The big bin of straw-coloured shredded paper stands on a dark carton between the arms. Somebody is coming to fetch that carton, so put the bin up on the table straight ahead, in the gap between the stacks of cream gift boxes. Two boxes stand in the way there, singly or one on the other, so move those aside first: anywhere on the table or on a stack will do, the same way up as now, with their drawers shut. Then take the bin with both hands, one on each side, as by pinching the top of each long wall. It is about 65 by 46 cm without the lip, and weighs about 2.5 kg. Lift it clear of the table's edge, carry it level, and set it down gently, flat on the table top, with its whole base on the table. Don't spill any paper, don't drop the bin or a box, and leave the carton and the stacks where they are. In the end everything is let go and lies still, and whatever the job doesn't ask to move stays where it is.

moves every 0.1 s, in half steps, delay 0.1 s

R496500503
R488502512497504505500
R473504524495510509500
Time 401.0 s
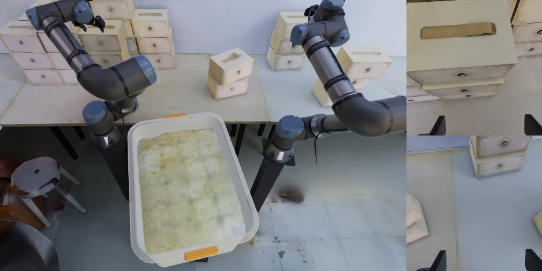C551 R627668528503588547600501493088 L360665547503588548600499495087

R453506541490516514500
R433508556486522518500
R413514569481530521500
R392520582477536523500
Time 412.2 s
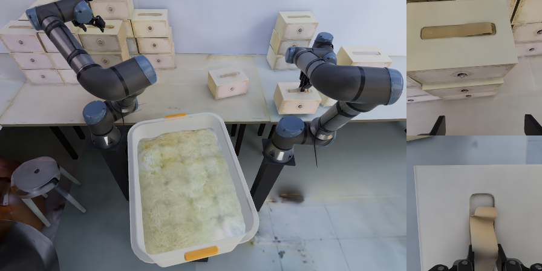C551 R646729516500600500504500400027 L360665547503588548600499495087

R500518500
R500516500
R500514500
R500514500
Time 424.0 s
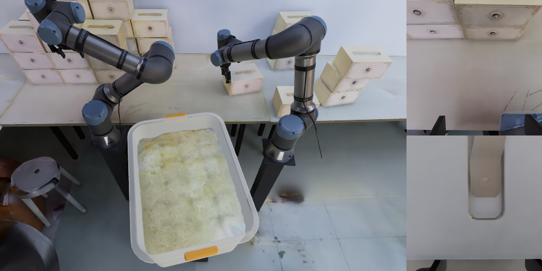C551 R541750561513599503525500403087 L342679506499595530600499506087

R547500518 L480516456494496501500
R547500518500506498500 L482516456494496501500
R547500518 L482516456494496501500
R547500518 L482516456494496499500
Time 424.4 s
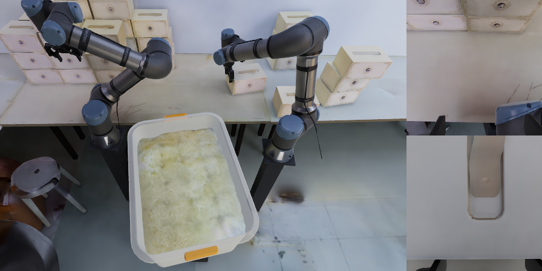C551 R546750563513599503523500403087 L339681501498596528600500507087

R549500515500504500500 L482516456494496499500
R549502515 L482516456494498499500
R549502515500504500500 L482516456494498499500
R549500515500506500500 L482516456494498499500
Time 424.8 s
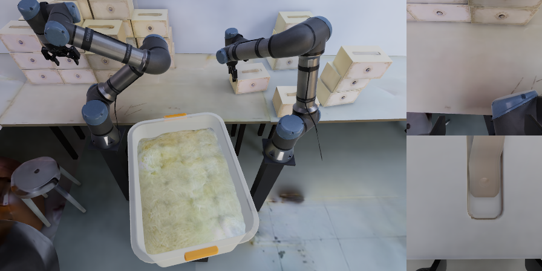C551 R552750565514599502521499402087 L337683496498597526600500508087

R549500515 L482516456494496499500
R549500515 L482516456494496499500
R549500515500506500500 L482516456494496499500
R549500515 L482516456494496499500
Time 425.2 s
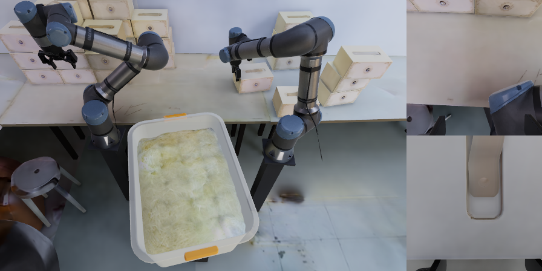C551 R558750567513599502519499402087 L335685491498597523600499510087

R549500515 L482516456494498499500
R548500513502504500500 L482516456494498501500
R548500513502504500500 L479516454494498501500
R548500513502504500500 L479516454494496501500
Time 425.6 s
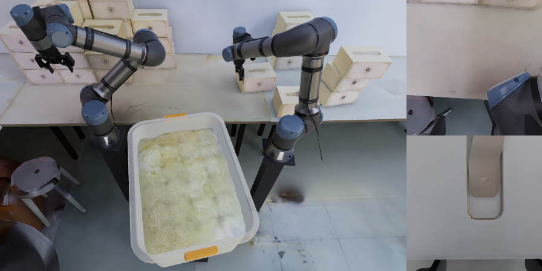C551 R563750568513599502517500401087 L332687486498598521599499511087

R548502513500506500500 L479516454494496499500
R548502513 L480516456494496499500
R548502513 L480516456494496499500
R548500513500504500500 L480516456494498499500
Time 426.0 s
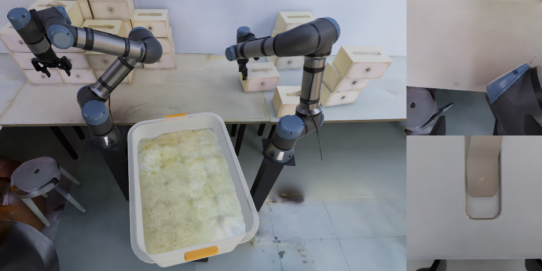C551 R569750570513599502515500401087 L330688480498598518599500512087

R548500513500504500500 L479516454494498499500
R548500513500506500500 L479516454494498499500
R548500513 L479516454494496499500
R550500511 L479516454494496499500
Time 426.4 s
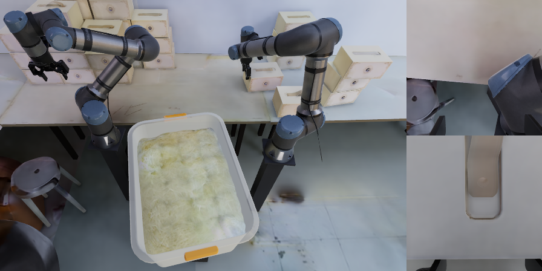C551 R575750571513599502513500401087 L327690475498599516599500513087

R548500511500504498500 L482516456494496499500
R550500511500504498500 L482516456494496499500
R550502511500506498500 L481516454494496499500
R550502511 L479516454494498499500
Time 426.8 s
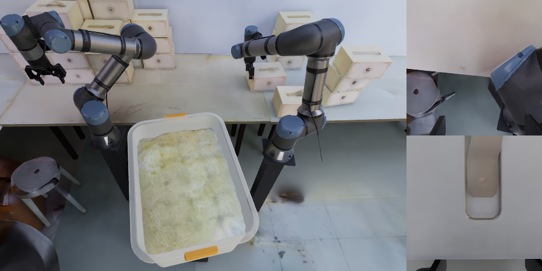C551 R580750572513599501512500401087 L325692471498599514599500515087

R550502511 L479516454494498499500
R548502511500504500500 L479516454494498499500
R548502511 L480516456494496499500
R548502511500506500500 L480516456494496499500
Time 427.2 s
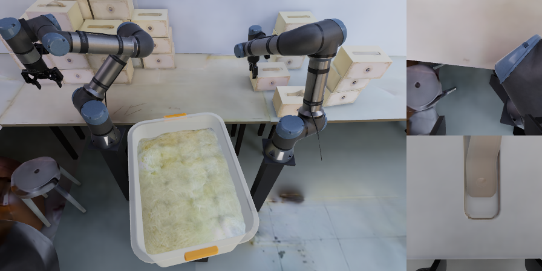C551 R586750574514599501510500400087 L323694465498599511599500516087

R550502511 L480516456494496499500
R550502511 L479516454494496499500
R536490509 L479516454494498499500
R521478507 L481516454494498499500
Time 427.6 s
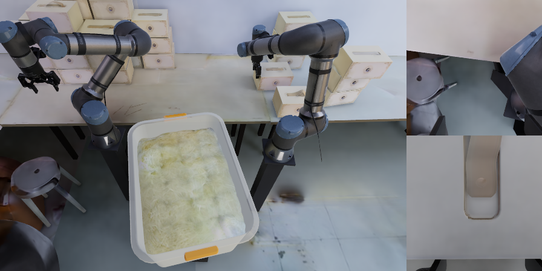C551 R592750575514599501508500400087 L320695460499600508598500518087

R509468505 L481516454496498499500
R500460502 L482516456496496499500
R496458503 L482514458496496499500
R494458501 L483514462496496499500
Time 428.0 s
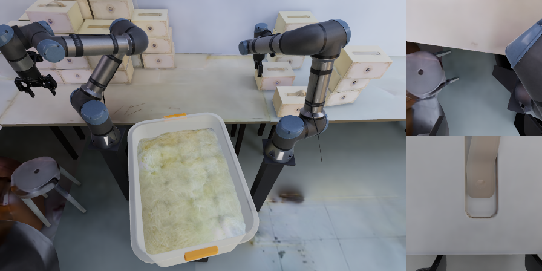C551 R594748575514599500507499400087 L318697455499600506598500519087

R492462501 L485512466
R492460501 L485504466496498499500
R490458501 L485494466
R490454501 L485486464494498499500
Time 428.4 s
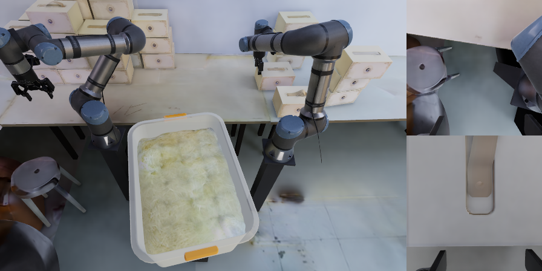C551 R594743575514599500507499400087 L316698451499600504598500520087

R490452501 L483478464494498499500
R490450501 L483474462494498499500
R490450501 L483474464494496499500
R492462501 L488480473
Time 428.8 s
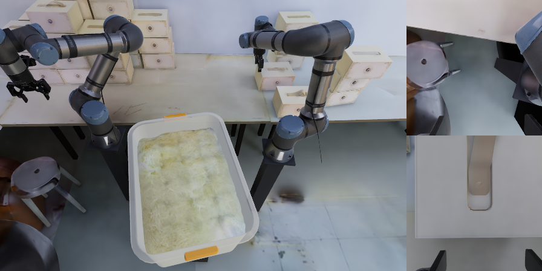C551 R593738575514599500507499400087 L315697447500600502598500521087

R494474501 L491486481
R494484503 L496492488
R496492503 L497496492
R496496503 L499498496
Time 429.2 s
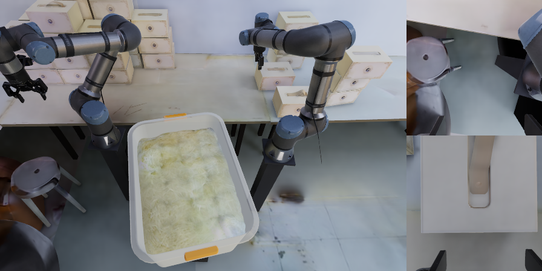C551 R592733575514599500507499400087 L313695444500600501598500522087

hold
hold
hold
hold
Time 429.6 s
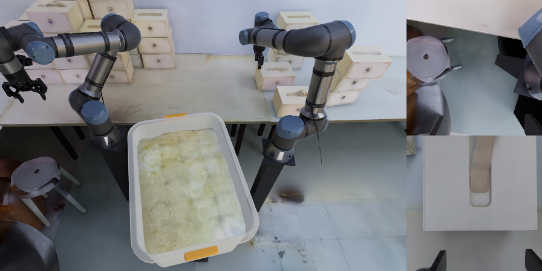C551 R591732575514599501507500400087 L313694443500600500598500522087

hold
hold
hold
R502504498
R502504498
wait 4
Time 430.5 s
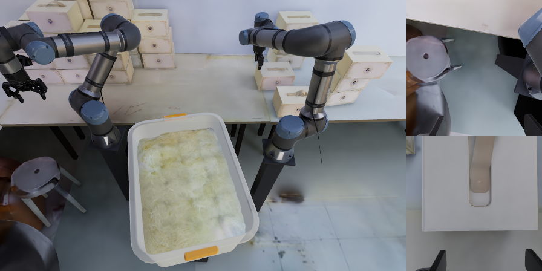C551 R592733575514599501507500400087 L313694443500600500598500522087

hold
L499500496
L498504484
L495506464
L494512440
L496518412
L500524387
L511530361
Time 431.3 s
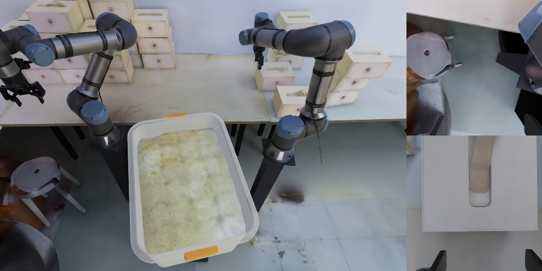C551 R592733575514599501507500400087 L312695437500600500598500522087

L524536339
L543542320
L568546307
L595552297
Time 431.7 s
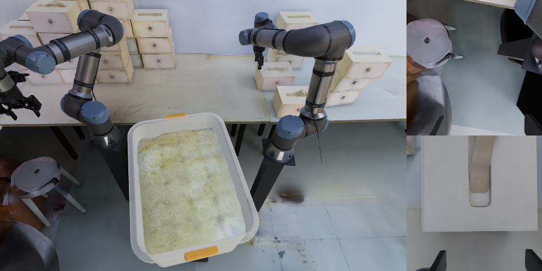C551 R592733575514599501507499400087 L315699419500600500598500522087

L623556295
L653560299
L626548349
L650550360
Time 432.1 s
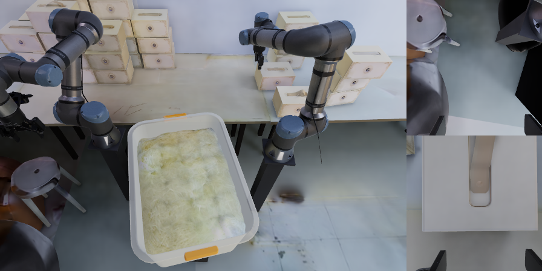C551 R592733575514599501507500400087 L327705394500600500598500522087

L672552373
L705558378
L735564390
L689552423
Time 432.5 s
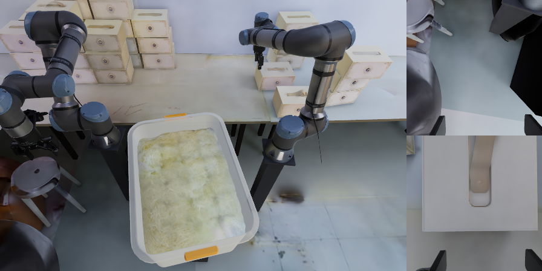C551 R592733575514599501507500400087 L347712378500600500598500522087

L702554441
L709554463
L727558478
L738560497
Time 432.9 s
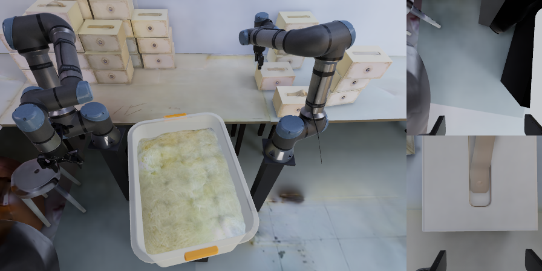C551 R592733575514599501507500400087 L372718369500600500598500522087

L735560518
L721558536
L701554549
L675548554
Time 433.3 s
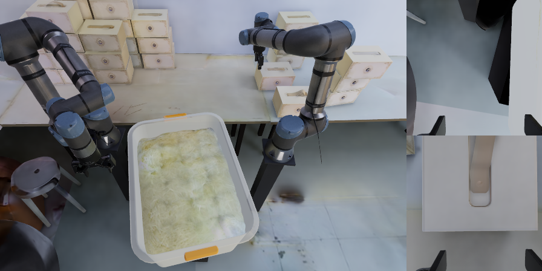C551 R592733575514599501507500400087 L396724369500600500598500522087

L647542554
L616534548
L582524539
L552516527
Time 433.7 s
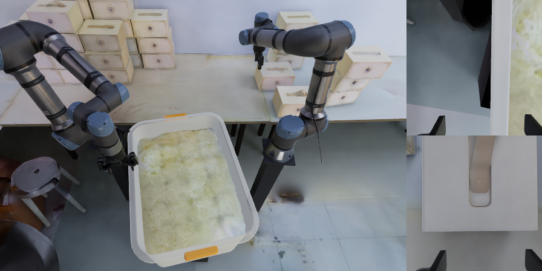C551 R592733575514599501507500400087 L417730375500600500598500522087

L529510516
L515506508
L506504503
L502502502
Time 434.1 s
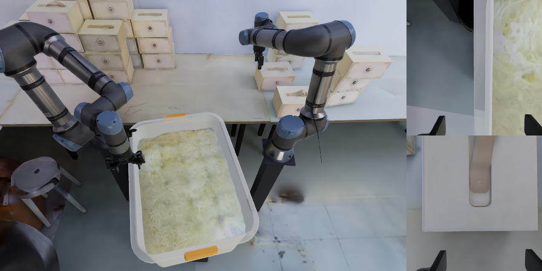C551 R592733575514599501507500400087 L423731378500600500598500522087

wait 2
R494498497
R474496489500496500500
R444492478500490502500
R407490458500484502500
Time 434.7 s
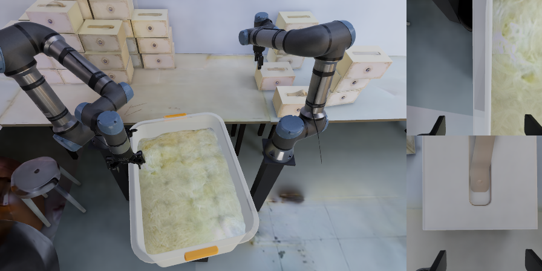C551 R591733575514599501507500400087 L423732378500600500598500522087

R370486437500476502500
R334482412500468502500
R304480386501460504500
R284476357501452504500
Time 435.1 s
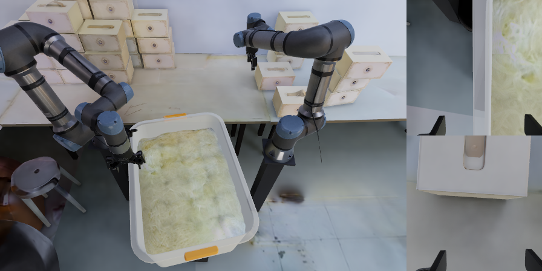C551 R579731570513599502515500401087 L423732378500600500598500522087

R330482381500462502500
R322482355498458502500
R318482328499452504500
R357486357498462502500
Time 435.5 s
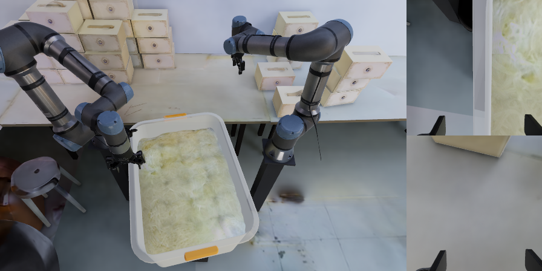C551 R553728553511599505534501406087 L423732378500600500598500522087

R346484322499454504500
R343484290499448504500
R377488325498458502500
R376488291498450502500
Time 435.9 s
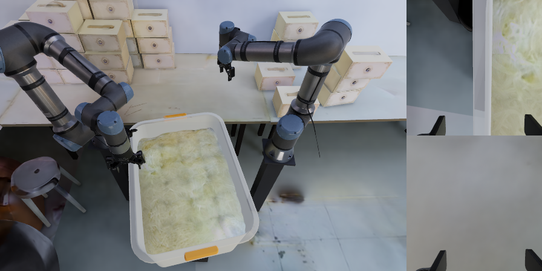C551 R534726533508599506551501414087 L423732378500600500598500522087

R384490262496444503500
R412494304496454503500
R420496273496448503500
R434498249496442503500
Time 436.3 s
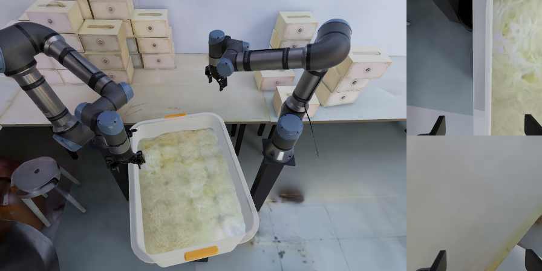C551 R520725508505600506568501426087 L423732378500600500598500522087

R453498297496454503500
R468500270496446503500
R486504258496442503500
R507508234496434503500
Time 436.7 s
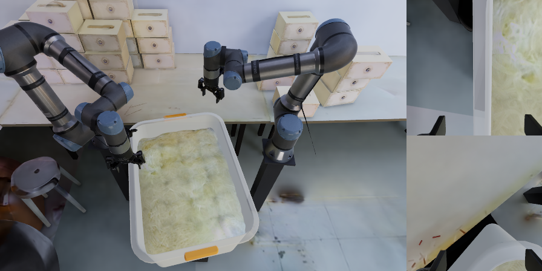C551 R513724484503600506580501440087 L423732378500600500598500522087

R513508288496448501500
R531510288496444501500
R550514293496444501500
R567516287496438501500
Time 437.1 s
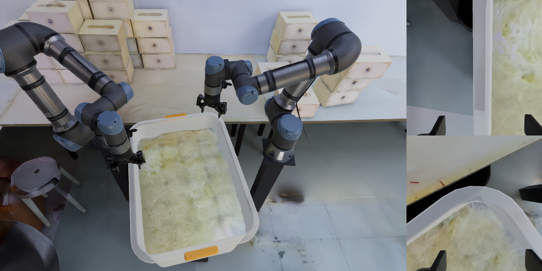C551 R513725453500600505593501464087 L423732378500600500598500522087

R583520288496436499500
R594522303496436499500
R601524324496440499500
R602526348496444499500
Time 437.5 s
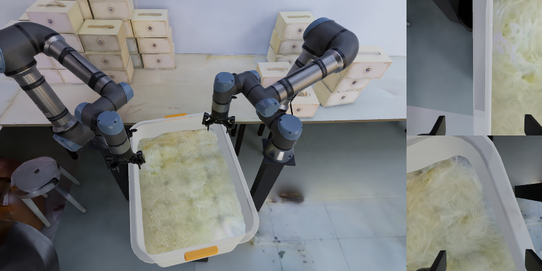C551 R522727428499600503599501489087 L423732378500600500598500522087

R597526371496450499500
R590524394496456499500
R577522416498462498500
R564518438498470498500
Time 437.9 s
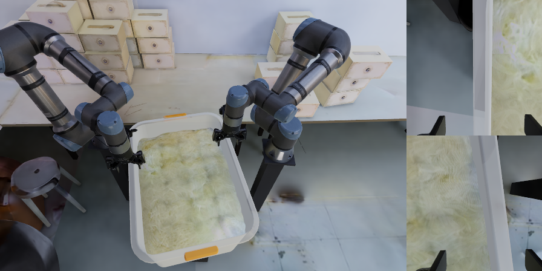C551 R532729413499600501600501508087 L423732378500600500598500522087

R546514457500478498500
R531508475500486498500
R518506485500492498500
R509504495
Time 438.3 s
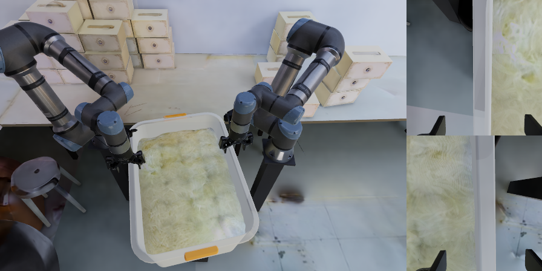C551 R539731405500600500598500520087 L423732378500600500598500522087

R506502497
hold
hold
R503512494500500500491 L501510494500500500491
R504522487500500500491 L504520487500500500491
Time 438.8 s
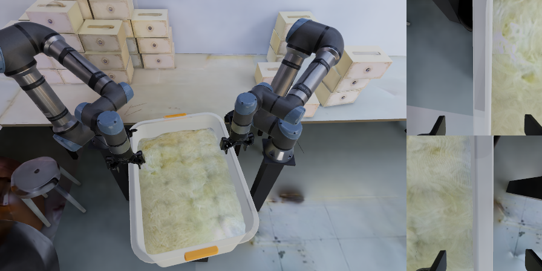C551 R540731404500600500598500522087 L423732378500600500598500522087

R504526483500500500491 L504526483500500500491
R503532479 L503534481
R505536477500500500487 L503538479500502500488
R505534477500500500491 L503538479500502500491
